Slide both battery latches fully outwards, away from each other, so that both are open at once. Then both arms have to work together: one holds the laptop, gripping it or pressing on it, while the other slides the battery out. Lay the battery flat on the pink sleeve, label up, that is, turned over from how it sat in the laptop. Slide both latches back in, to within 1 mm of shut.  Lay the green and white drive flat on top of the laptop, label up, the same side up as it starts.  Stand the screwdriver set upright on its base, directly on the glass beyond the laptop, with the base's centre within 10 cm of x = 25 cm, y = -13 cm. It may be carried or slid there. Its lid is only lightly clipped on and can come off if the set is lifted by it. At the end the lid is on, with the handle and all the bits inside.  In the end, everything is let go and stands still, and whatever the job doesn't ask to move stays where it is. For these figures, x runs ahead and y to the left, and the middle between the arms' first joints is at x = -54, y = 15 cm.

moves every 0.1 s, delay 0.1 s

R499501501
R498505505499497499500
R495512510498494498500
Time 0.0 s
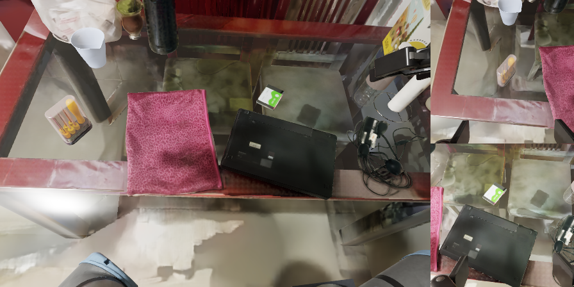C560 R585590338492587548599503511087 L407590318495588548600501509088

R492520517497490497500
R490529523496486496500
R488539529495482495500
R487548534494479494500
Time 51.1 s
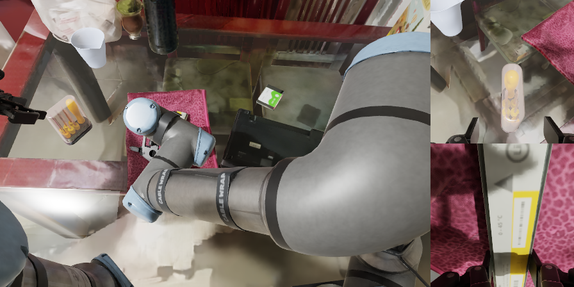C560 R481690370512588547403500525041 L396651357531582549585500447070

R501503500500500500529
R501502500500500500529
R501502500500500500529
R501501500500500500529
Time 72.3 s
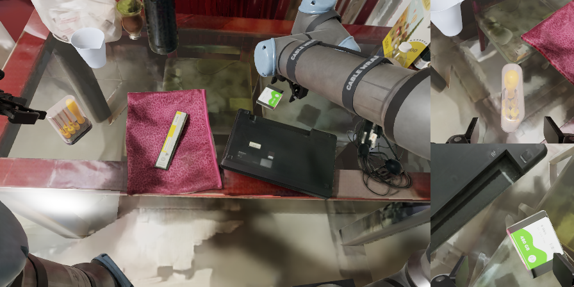C560 R566676402500600500438500578087 L396651357531582549585500447070

R491520535500467500500
R492518530500472500500
R494516524500477500500
R495512517500483500500
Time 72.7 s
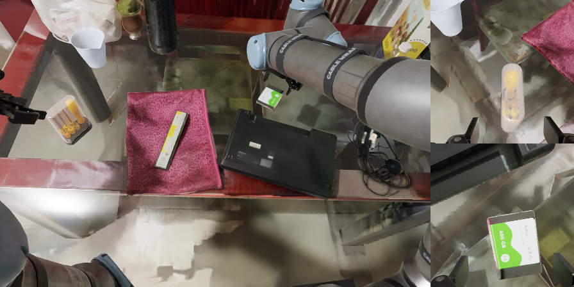C560 R564680410500600500419500559087 L396651357531582549585500447070

R497508511500489500500
R499506506500494500500
R500504503500497500500
R500503502
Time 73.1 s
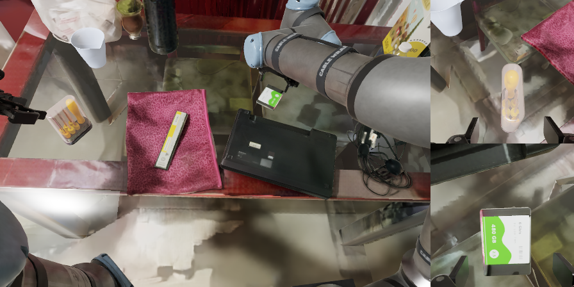C560 R563682412500600500414500552087 L396651357531582549585500447070

R500502501
hold
hold
hold
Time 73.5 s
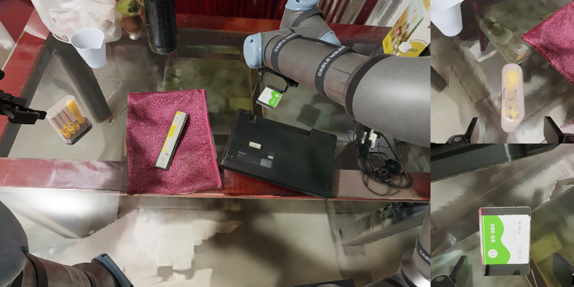C560 R563682413500600500414500551087 L396651357531582549585500447070

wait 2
R501502500
R502504500
R503510501
R504515501
R504519501
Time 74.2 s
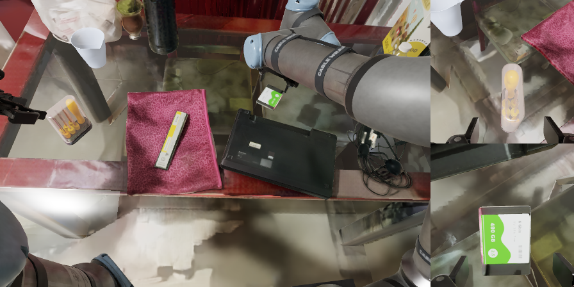C560 R563683413500600501414500551087 L396651357531582549585500447070

R503521501
R502522500
R501522500
R500522499
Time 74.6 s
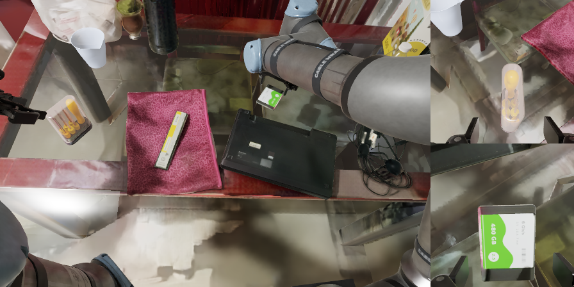C560 R564688413500600501414500552087 L396651357531582549585500447070

R500522499
R500520499
R500518499
R500515499
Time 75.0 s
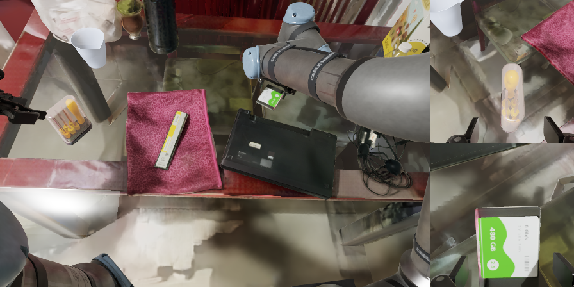C560 R564693413500600501414500552087 L396651357531582549585500447070

R500512499
R500508499
R500506499
R500504499499500500460
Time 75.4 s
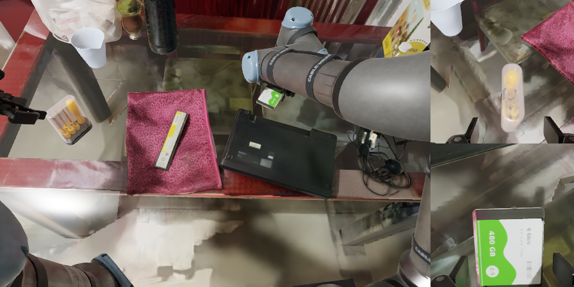C560 R564695413500600501414500552087 L396651357531582549585500447070

R500503499499500500460
R500502499499500500460
hold
R500501500500500500460
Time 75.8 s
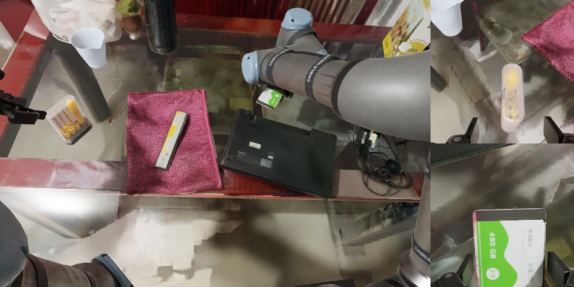C560 R564696413500600500414500552070 L396651357531582549585500447070

R500498499500500500460
R500496500500500500460
R500494500500500500460
R500489500
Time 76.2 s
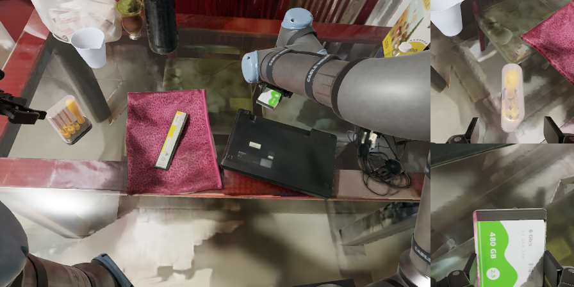C560 R564696413500600500414500552070 L396651357531582549585500447070

R500485500
R499480501
R499477500
R499476501
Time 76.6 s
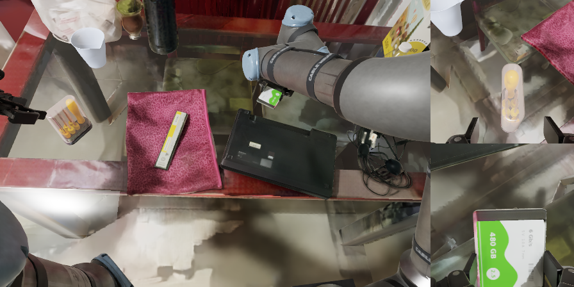C560 R564693413500600499414500552070 L396651357531582549585500447070

R499476500
R499476501
R500476500
R500478501
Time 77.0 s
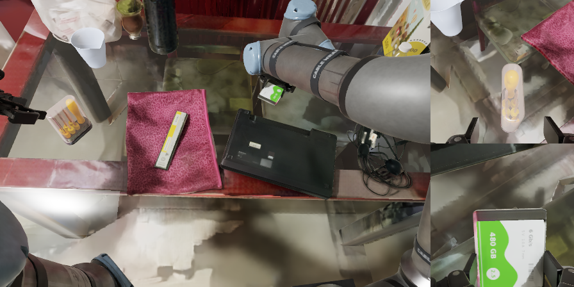C560 R564688413500600499414500552070 L396651357531582549585500447070

R500481500
R499486501
R499490501
R499493501
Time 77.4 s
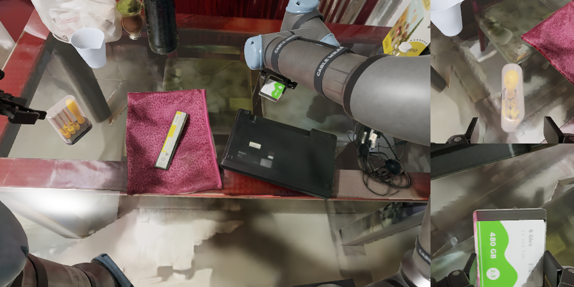C560 R564684413500600499414500552070 L396651357531582549585500447070

R499495500
R500496500
R500497500
hold
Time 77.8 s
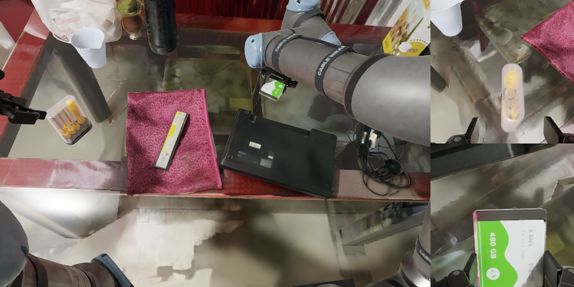C560 R564683413500600500414500552070 L396651357531582549585500447070

hold
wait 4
R499500494500499500490
R495497478500497500490
R492493454500494500490
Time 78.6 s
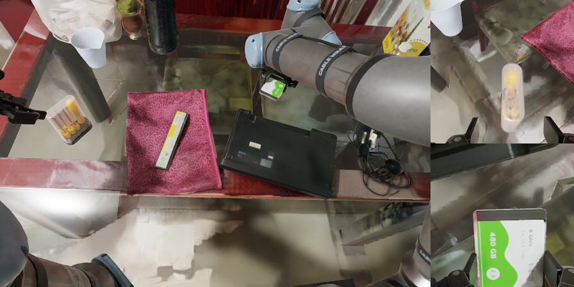C560 R564683412500600500414500551070 L396651357531582549585500447070

R489490426500490500490
R490489400500487500490
R493492380500485500490
R499497370500484500490
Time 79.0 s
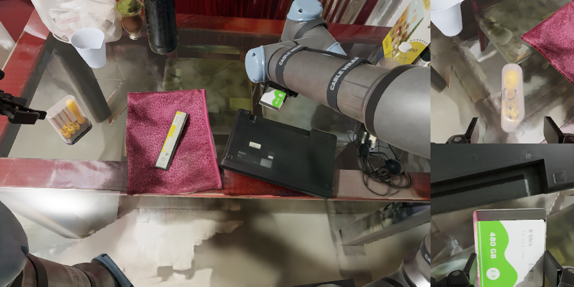C560 R561680393500600500410500544070 L396651357531582549585500447070

R502500398500488500490
R506504403500489500490
R508506415500490500490
R508507430500492500490
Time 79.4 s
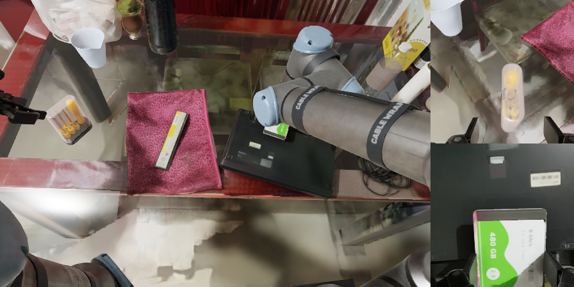C560 R562680367500600500406500534070 L396651357531582549585500447070

R506505451501494500490
R504504470501496500490
R503502484
R502501493
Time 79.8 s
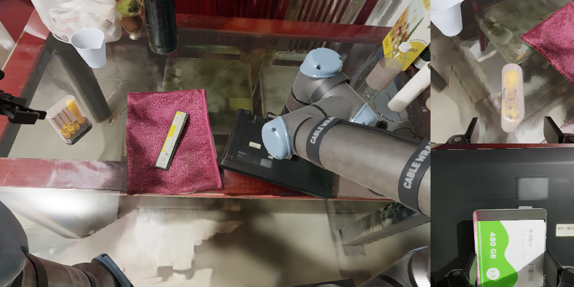C560 R564681356500600500404500529070 L396651357531582549585500447070

R501500497
hold
hold
hold
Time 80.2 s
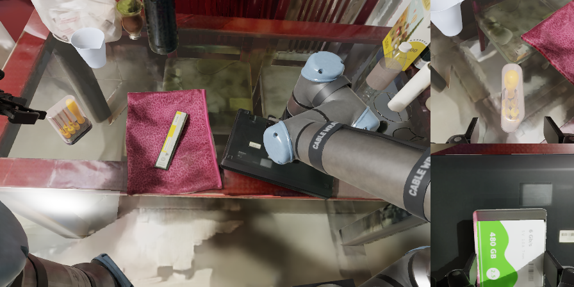C560 R564681355500600501404500529070 L396651357531582549585500447070

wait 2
R500503501
R500505501
R500510501
R500515500
R500516499
R500516499
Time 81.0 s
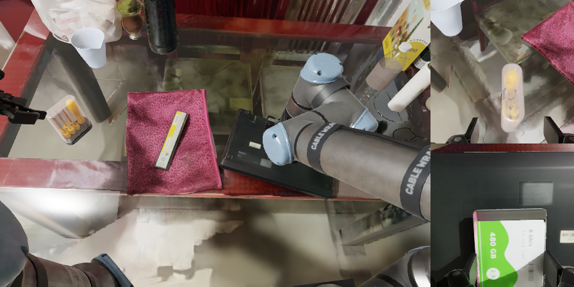C560 R564684355500600501404500529070 L396651357531582549585500447070

R500513499
R500511499
R500508499
R501506499
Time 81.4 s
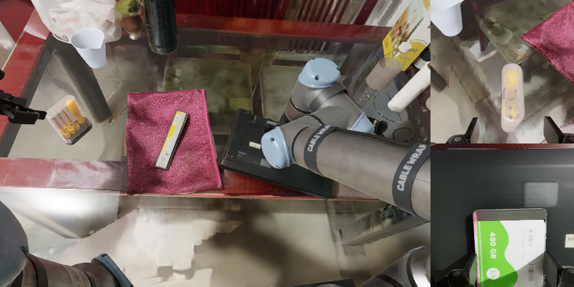C560 R564686355500600501404500529070 L396651357531582549585500447070

R501504500499501500518
R501503500499501500518
R500502500499501500518
R500501500499500500518
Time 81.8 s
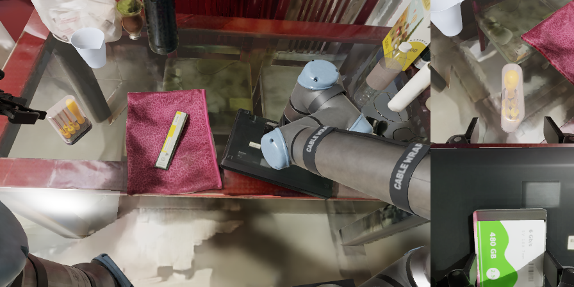C560 R564687355500600500404500529070 L396651357531582549585500447070

R500498500500500500518
R500496500
R500491500
R500486500
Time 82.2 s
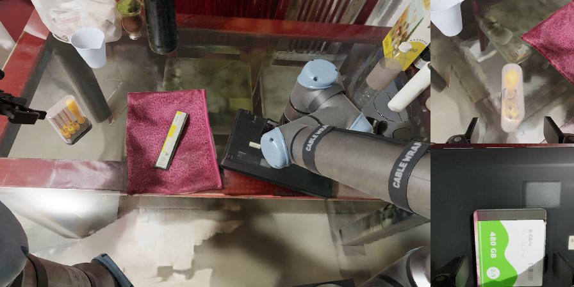C560 R564687355500600500404500529087 L396651357531582549585500447070

R500482500
R500480500
R500478500
R500478500
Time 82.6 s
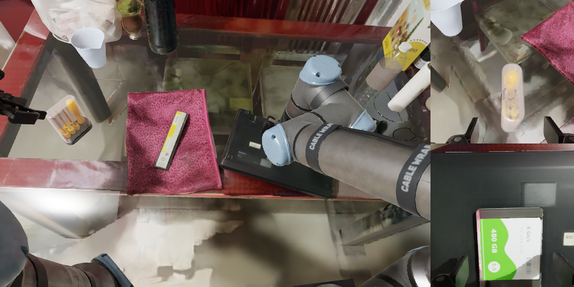C560 R564683355500600500404500529087 L396651357531582549585500447070

R500477500
R500477500
R500478500
R500478500
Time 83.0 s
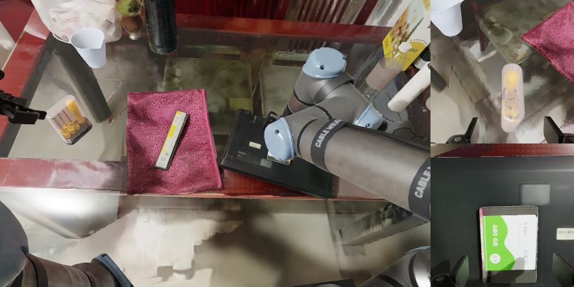C560 R564678355500600500404500529087 L396651357531582549585500447070

R499481500
R499483501
R499488501
R500492501
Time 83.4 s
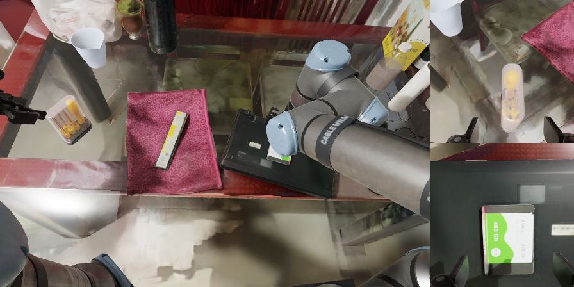C560 R564674355500600500404500529087 L396651357531582549585500447070

R500495500
R500497500
R500498500
hold
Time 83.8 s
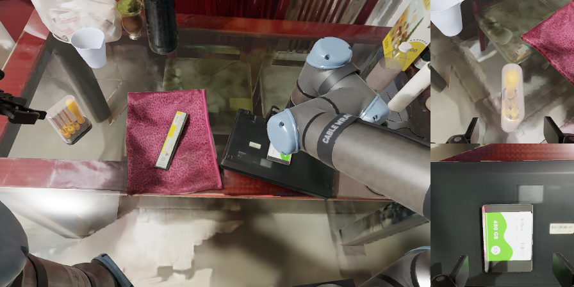C560 R564673355500600500404500529087 L396651357531582549585500447070

hold
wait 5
L501502501500500500518
L502504502500500500518
L505508504500500500518
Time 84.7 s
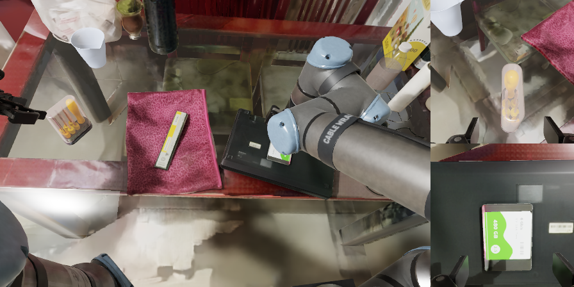C560 R564672355500600501404500529087 L396651357530582549585500447070

L508513505500500500517
L509516506
L510517506
L509519507
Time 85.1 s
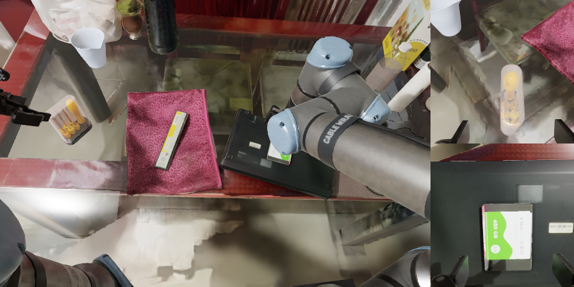C560 R564672355500600501404500529087 L398654359530582549585500447088

L509520508
L507516506
L506516506
L505515506
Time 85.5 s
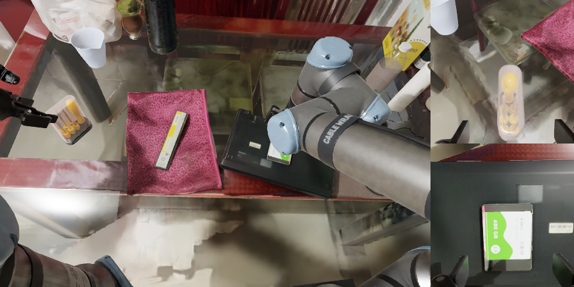C560 R564673355500600501404500529087 L399658360530582549585500447088

L504513505
L504513505
L504513505
L504513506
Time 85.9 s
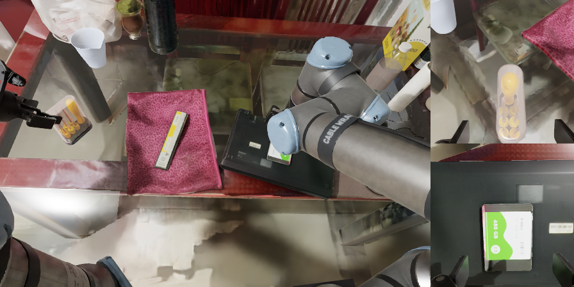C560 R564673355500600500404500529087 L400661362530582549585500447088

L504511505
L504510504
L503510504
L503510504
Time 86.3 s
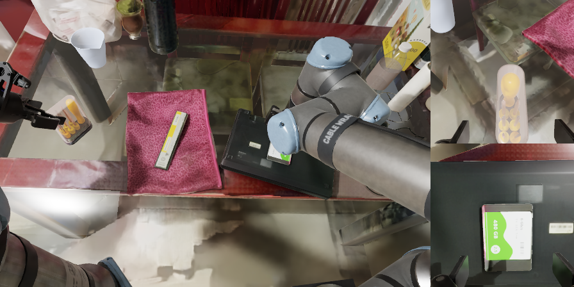C560 R564673355500600500404500529087 L401664363530582549585500447088

L503509504
L503508503
L503507503
L502507502
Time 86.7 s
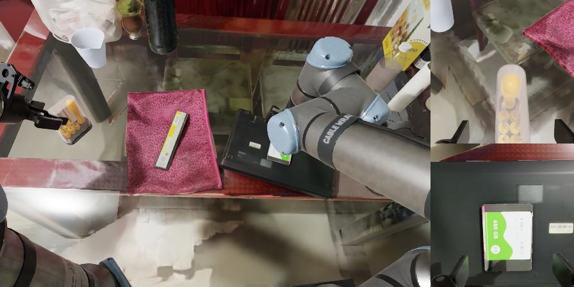C560 R564673355500600500404500529087 L402666364530582549585500447088

L502507502
L502507502
L502506502
L502506502
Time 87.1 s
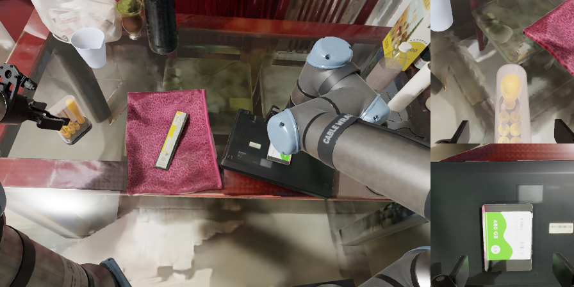C560 R564673355500600500404500529087 L402667365530582549585500447088

L502505502
L502505502
L502505501
L501504501
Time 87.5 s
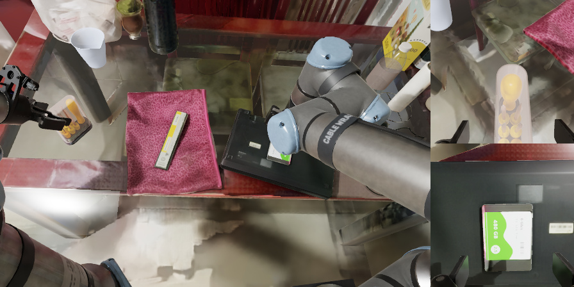C560 R564673355500600500404500529087 L402668365530582549585500447088

L501504501
L501504501
L501504501
L502504501
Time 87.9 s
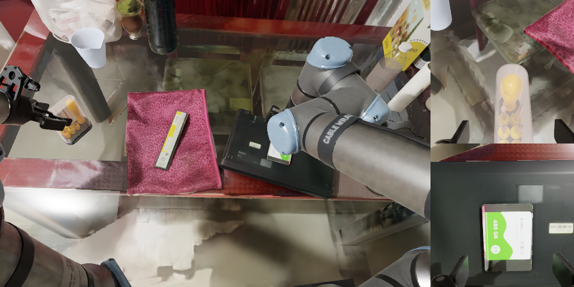C560 R564673355500600500404500529087 L403669365530582549585500447088

L502505501
L502504501
L501504501
L501503501
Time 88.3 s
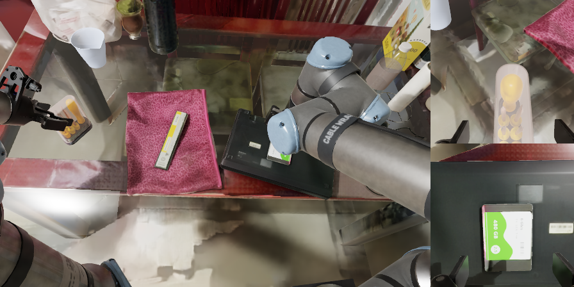C560 R564673355500600500404500529087 L403669366530582549585500447088

L501502500499500500460
L501502500499500500460
L501501500499500500460
hold
